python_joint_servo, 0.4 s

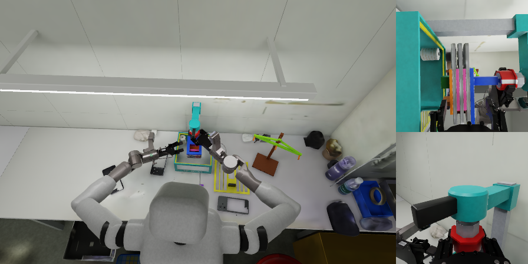R joints 44 49 -63 -106 56 -3 -6, 533 -19 275, 70 71 2, 71 -70 0, 46. L joints -42 48 63 -81 -138 38 -20, 501 56 173, 37 -93 1, 0 1 100, 70. Camera -126 -46 1235, 57 1 -82, 3 -100 1
right.servo_j([0.764, 0.854, -1.095, -1.844, 0.984, -0.053, -0.102])
right.gripper.move(0.046)
left.servo_j([-0.730, 0.838, 1.101, -1.412, -2.404, 0.662, -0.358])
left.gripper.move(0.070)

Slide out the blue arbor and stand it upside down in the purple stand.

right.servo_j([0.812, 0.864, -1.040, -1.761, 1.048, -0.028, 0.161])
right.gripper.move(0.000)
